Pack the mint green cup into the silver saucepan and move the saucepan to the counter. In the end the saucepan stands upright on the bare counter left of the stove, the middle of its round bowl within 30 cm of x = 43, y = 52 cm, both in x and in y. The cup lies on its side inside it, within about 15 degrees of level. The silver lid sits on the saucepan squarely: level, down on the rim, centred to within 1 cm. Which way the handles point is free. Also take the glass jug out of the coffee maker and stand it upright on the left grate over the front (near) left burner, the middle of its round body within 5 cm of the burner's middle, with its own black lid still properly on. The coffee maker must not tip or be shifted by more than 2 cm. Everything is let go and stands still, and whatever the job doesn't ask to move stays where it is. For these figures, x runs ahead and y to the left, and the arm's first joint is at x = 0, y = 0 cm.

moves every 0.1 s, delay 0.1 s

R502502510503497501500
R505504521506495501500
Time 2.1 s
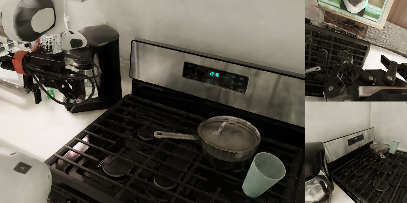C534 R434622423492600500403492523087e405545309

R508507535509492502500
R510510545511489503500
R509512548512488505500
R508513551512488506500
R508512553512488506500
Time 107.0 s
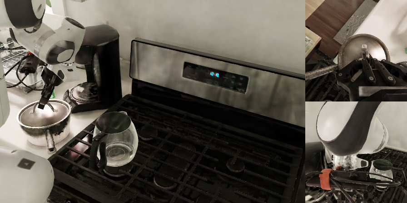C534 R398663485454589496492501600013e425537388

R496500505498510499490
R495500505499512499490
R495501506500514499490
R494502506501516500490
R495503504503518500490
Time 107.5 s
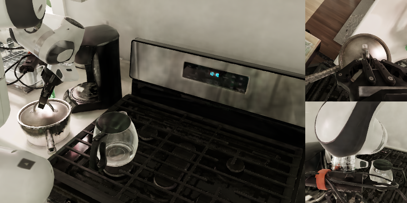C534 R398663486454589497499503600013e425537389

R496504503504519500490
R497503499503519500490
R499503496503518499490
R500503493502517499490
R500503491501516499490
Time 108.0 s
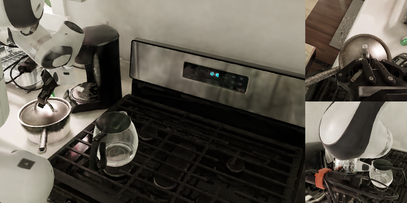C534 R397664489453588506515501599013e425537388

R500503490501513498490
R499503490501510498490
R499503490500508498490
R499503490500507498490
R499502490500507499490
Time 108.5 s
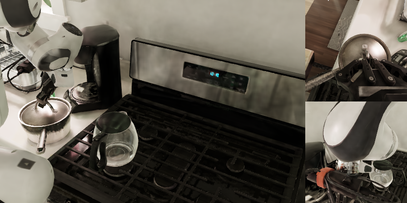C534 R398664489453588510522500598013e424536386

R499502490500505499490
R498502491500504499490
R498502491
R498502492
R498502493
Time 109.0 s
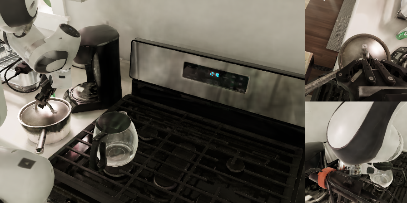C534 R398664488455588513527499596013e423535384

R498502493
R498502494
R498502495
R498502495
R498502496
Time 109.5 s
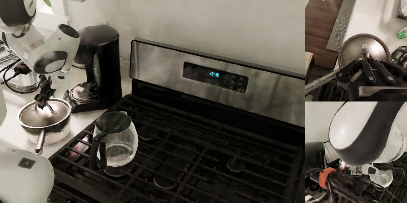C534 R398664488455588514528499596013e423535384

R498502496
R498502496500499500533
R498502496500499500533
R498502496500499500533
R498498501500499500524
R498494506501499500516
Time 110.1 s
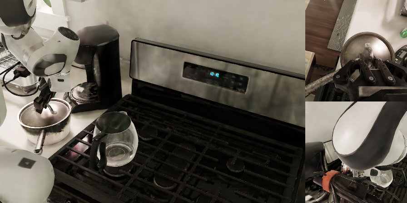C534 R398666485456589512528501596035e423535384

R499492508502499501507
R500493508
R500494507
R500496505
R500499503
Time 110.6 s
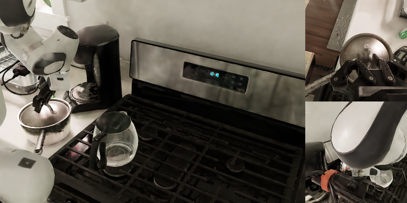C534 R398664486456589513527500596046e423535383

hold
hold
hold
R504493498
R508485497
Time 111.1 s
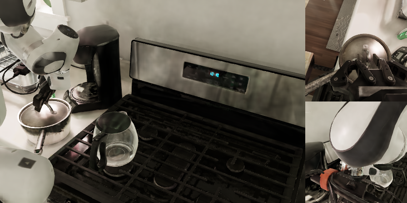C534 R398664487455588513527499596046e423535383

R518471494
R528458491
R538457487
R544461485
R545469483
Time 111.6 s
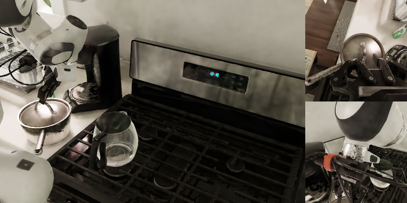C534 R405654486453587514527499596046e423533377

R546478482499500497500
R546484482498499497500
R547487482498499498500
R534491486498499498500
R535490487
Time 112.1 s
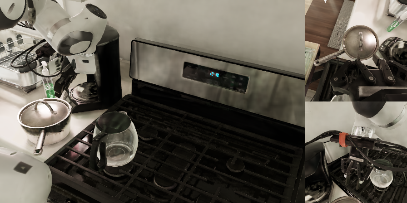C534 R421646482454587515528499596046e425531370

R537489487498499498500
R540487487498499498500
R534489488
R531490489
R526492490498498498500
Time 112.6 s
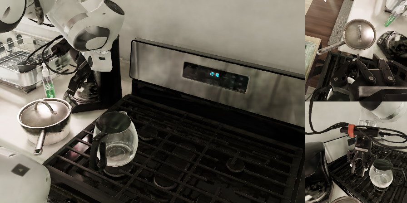C534 R434642480454587515529499596046e426531368

R523493490498498498500
R521494491498499498500
R519495491498499498500
R516496492498499498500
R514497492498499498500
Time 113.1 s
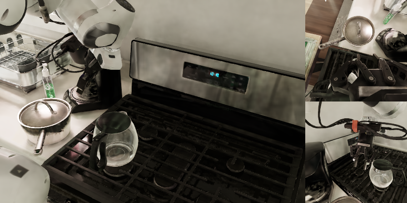C534 R441639478453587515528498596046e427531368

R514497492497499498500
R514497492497499498500
R514497492497499498500
R511498493498499498500
R508500494498499498500
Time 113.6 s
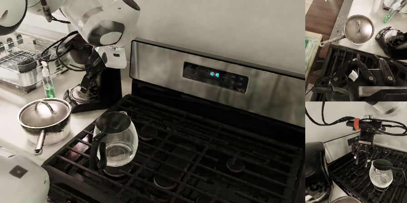C534 R444638477453587515528499596046e428531368

R506501494498499498500
R505501494497499498500
R505501494497499498500
R505501494497499498500
R504500496
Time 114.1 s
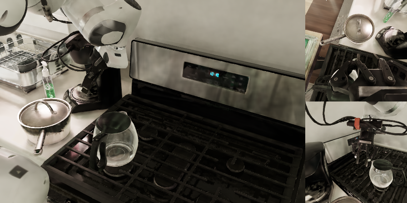C534 R445638477454588514527499596046e428531368

R503500498
hold
hold
hold
hold
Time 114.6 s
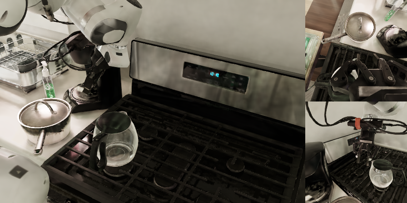C534 R447638476455588513527500596046e428531367

hold
hold
hold
hold
hold
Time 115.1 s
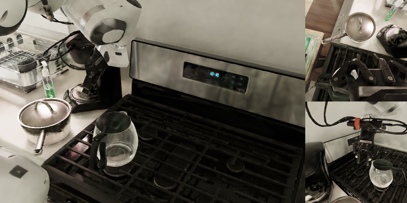C534 R446638476455588512527500596046e428531367

hold
hold
hold
hold
hold
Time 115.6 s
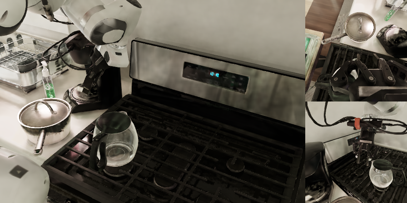C534 R446638476455588512527500596046e428531367

hold
hold
hold
hold
hold
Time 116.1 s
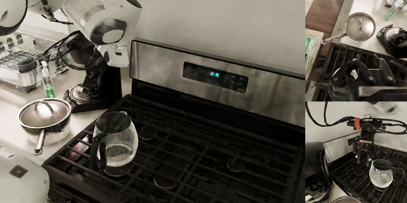C534 R446638476455588512527500596046e428531367

done
